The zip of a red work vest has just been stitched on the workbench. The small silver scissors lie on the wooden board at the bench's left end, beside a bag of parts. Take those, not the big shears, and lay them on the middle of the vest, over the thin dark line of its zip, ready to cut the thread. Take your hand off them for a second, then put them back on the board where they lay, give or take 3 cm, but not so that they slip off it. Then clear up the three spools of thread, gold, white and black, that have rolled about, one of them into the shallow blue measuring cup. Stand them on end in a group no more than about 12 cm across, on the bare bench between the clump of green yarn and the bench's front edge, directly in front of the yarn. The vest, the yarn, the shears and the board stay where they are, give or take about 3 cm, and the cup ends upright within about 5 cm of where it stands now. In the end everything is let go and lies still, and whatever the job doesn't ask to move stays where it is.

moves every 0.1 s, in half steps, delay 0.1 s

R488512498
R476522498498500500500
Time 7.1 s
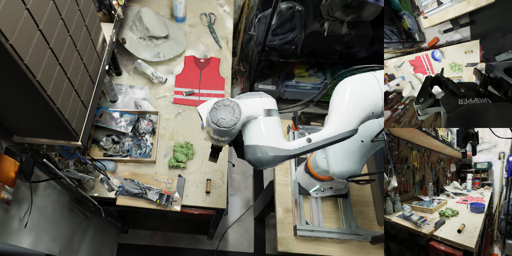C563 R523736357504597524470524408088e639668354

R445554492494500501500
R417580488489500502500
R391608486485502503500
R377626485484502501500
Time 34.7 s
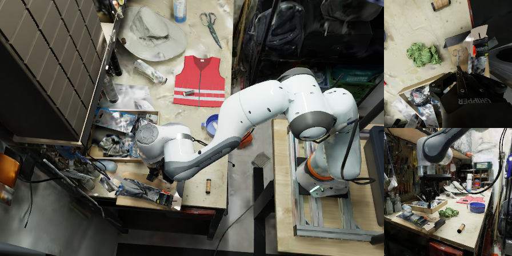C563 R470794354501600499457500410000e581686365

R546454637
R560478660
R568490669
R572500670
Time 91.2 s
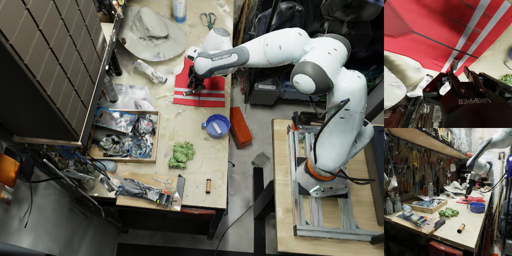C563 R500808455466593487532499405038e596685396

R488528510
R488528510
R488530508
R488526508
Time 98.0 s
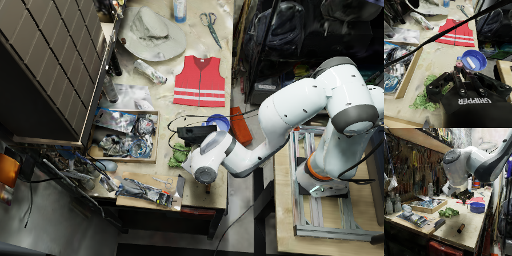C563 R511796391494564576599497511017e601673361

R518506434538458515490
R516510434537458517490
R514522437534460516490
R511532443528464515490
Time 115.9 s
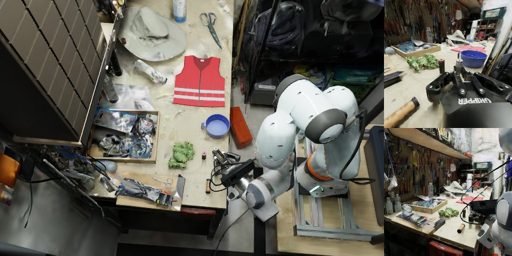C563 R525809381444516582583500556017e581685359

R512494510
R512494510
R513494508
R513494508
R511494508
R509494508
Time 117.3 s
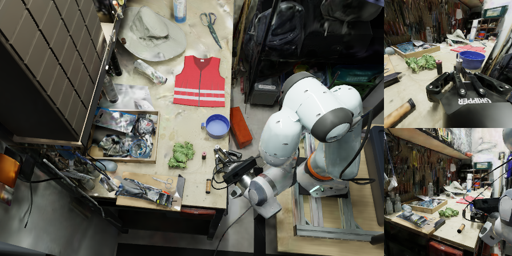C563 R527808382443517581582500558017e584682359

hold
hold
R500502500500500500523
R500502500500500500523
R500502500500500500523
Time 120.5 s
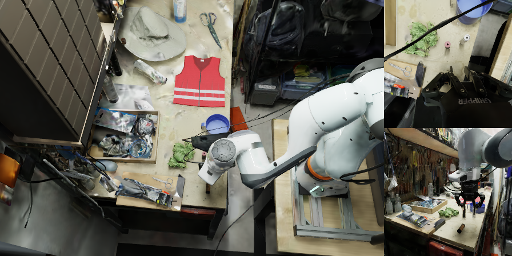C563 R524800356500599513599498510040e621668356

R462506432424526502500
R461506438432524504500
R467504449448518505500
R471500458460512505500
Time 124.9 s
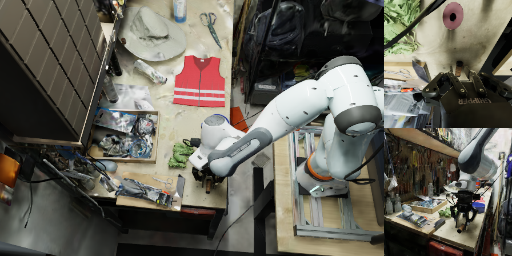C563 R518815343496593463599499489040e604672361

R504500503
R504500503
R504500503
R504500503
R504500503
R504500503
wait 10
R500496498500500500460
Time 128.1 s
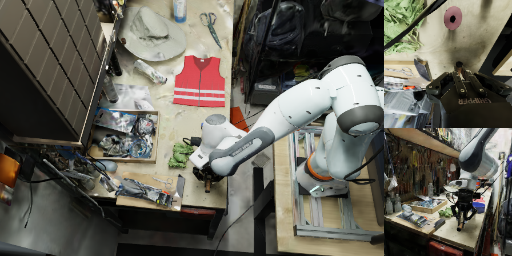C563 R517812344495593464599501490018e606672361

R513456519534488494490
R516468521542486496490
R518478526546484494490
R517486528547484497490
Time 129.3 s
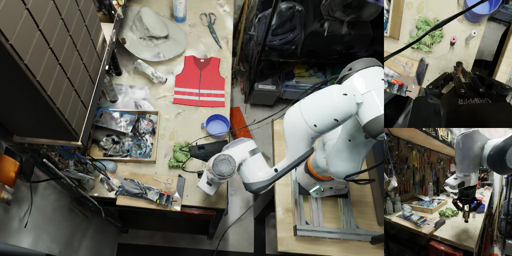C563 R522803354495596529598499519018e617669356

R504486535550484513490
R502484535548484515490
R500484533548484517490
R500484533547484519490
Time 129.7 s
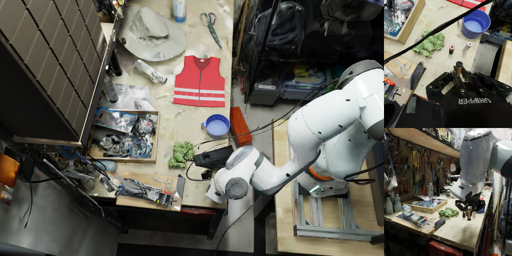C563 R524802360485583553595498530018e618669354

R498486530547482521490
R497488528547482523490
R496490524546482525490
R492494521544482527490
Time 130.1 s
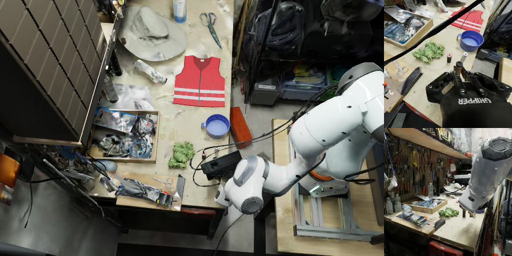C563 R525800365474568569593497538018e617669353

R491498515542480526490
R490508510538480525490
R489518504532482524490
R486530497521486518490
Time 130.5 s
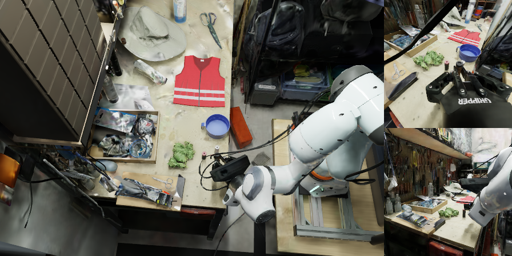C563 R527799371460545580588497547018e612670352

R483538491514490515490
R482536486506494511490
R481534484502496509490
R477530481500496508490
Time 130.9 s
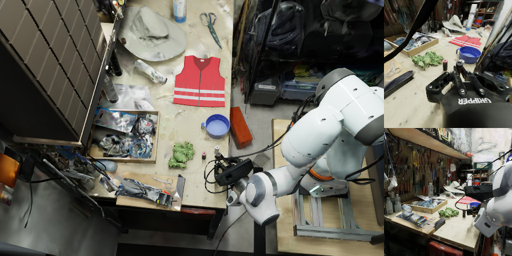C563 R528802372456539581587496549018e605672353

R473526481499496508490
R473524481499496508490
R473524481499498508490
R473522483499498508490
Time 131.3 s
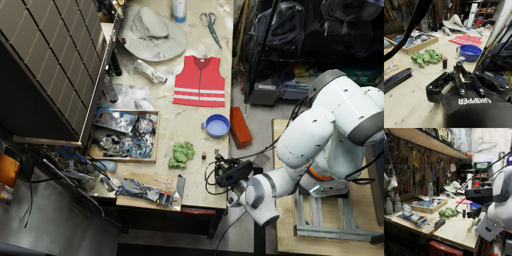C563 R528805372456538581587496549018e601674353

R473520483499498508490
R475516483499498508490
R475512483499498508490
R475510483499496508490
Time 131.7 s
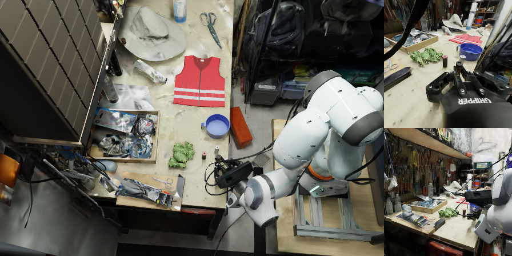C563 R528807371456538581587496549018e598675353

R474508485499496508490
R474508485499496508490
R480508488497498506490
R487508492
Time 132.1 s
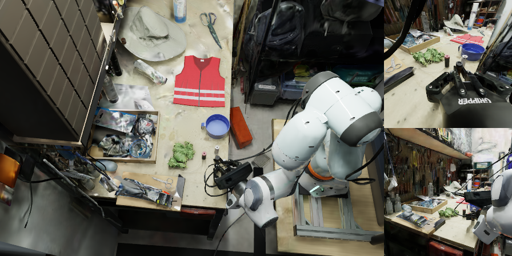C563 R526807370454537580586499550018e597675353

R493504497
hold
hold
hold
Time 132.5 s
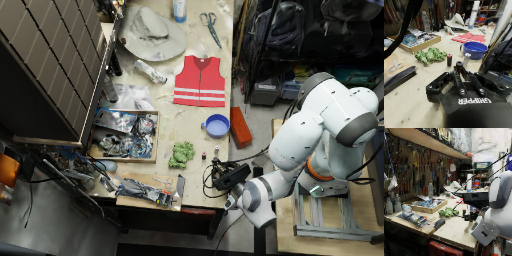C563 R525808369453538580586500550018e595676353

hold
hold
hold
hold
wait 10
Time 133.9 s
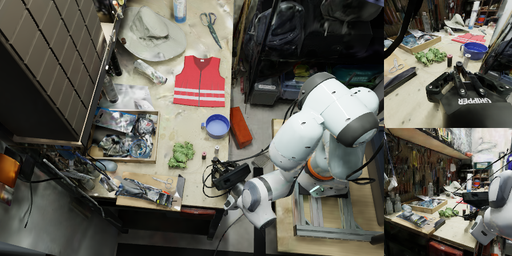C563 R525808369453537580586500550018e596676353

hold
hold
hold
hold
R500502498500500500522
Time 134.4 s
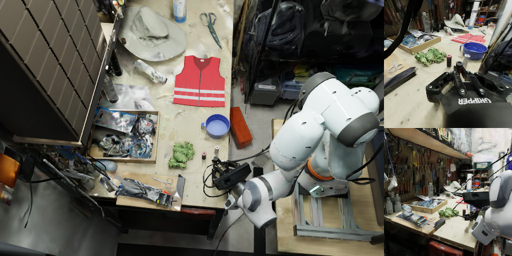C563 R525808370453537580586500550018e596676353

R500502498500500500522
R500502498500500500521
R500502500500500500512
hold
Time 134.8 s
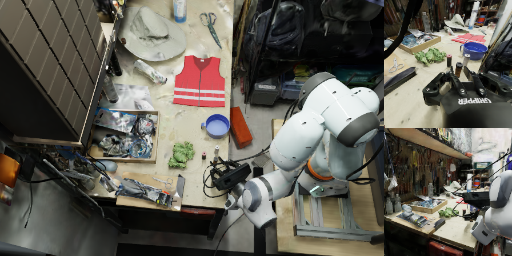C563 R525808369453537580586500551039e596676353

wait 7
R503494496
R503486493
R509468485498500498500
R514450480496502497500
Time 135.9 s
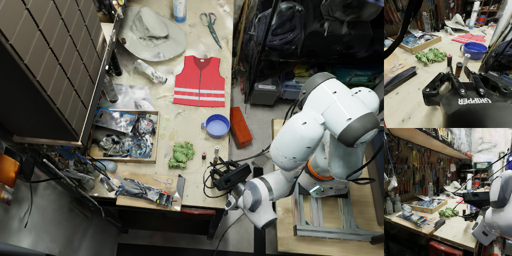C563 R525807369453538580586500551040e598675353

R519434477485502491500
R521422475474500485500
R518414479460500476500
R518410489447498470500
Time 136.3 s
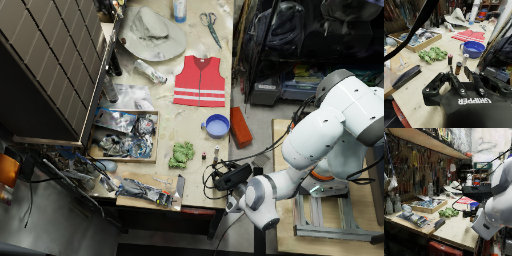C563 R527802363458551575587499550040e613671352

R515406495439498468500
R515404497433498467500
R516410491438498470500
R517420483444496473500
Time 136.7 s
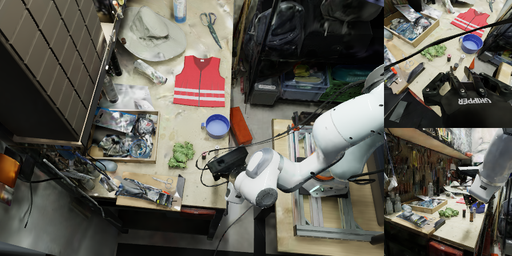C563 R528791362470576558588498548040e636668353

R516442479459494482500
R514460480470494486500
R513480486482496488500
R512492492490498490500
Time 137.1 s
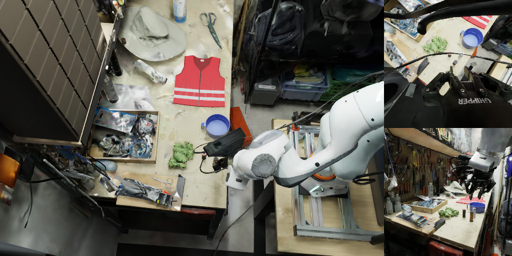C563 R530781360476589538586502550040e649670359

R509498496495500493500
R507500497497500493500
R506500499497502493500
hold
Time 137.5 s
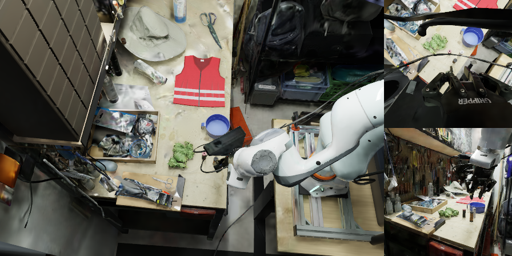C563 R531781359477590537586501551040e650670360

R500496500
R496496499
R496496499
hold
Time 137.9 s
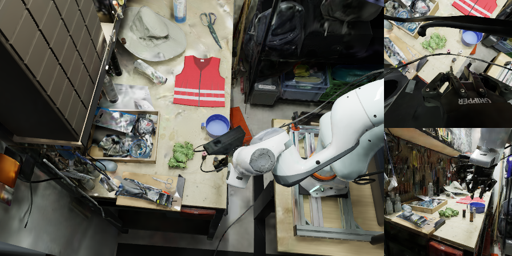C563 R531780359479591536586500550040e650670360

hold
hold
hold
hold
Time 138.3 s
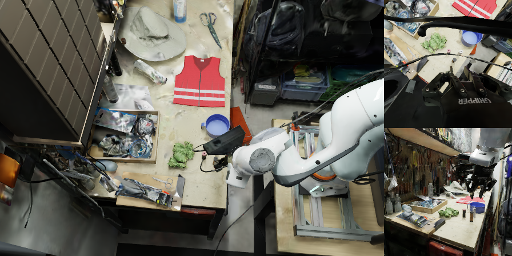C563 R531780359479591536586500550040e650670360

hold
hold
hold
hold
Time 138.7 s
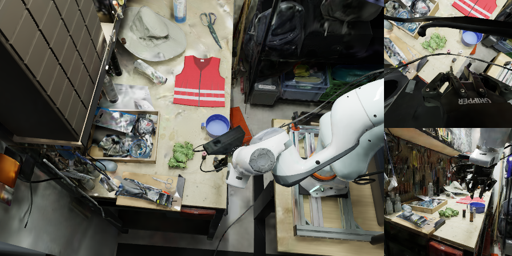C563 R531780359479591536586500550040e650670360

hold
hold
hold
hold
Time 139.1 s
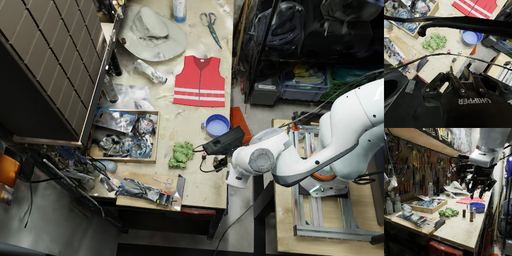C563 R531780359479591536586500550040e649670360

hold
hold
hold
hold
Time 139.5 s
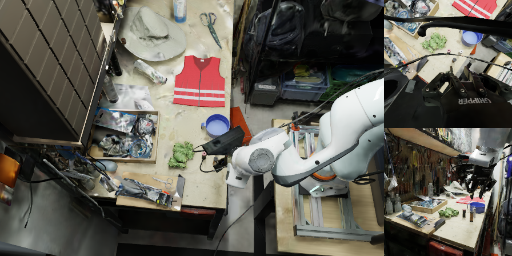C563 R531780359479591536586500550040e649670360

done
